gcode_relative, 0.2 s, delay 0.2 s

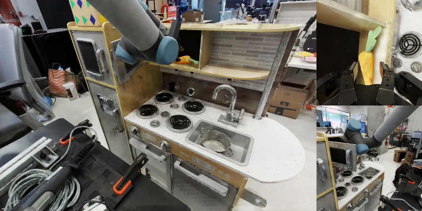R 813 61 378, 75 -13 -64, -66 -13 -74, 42. Camera 195 -331 571, 63 55 -54, 63 -78 -5

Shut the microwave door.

G91 G1 X-60.9 Y-12.7 Z15.5 A-5.3 B3.5 C5.7 S42.3
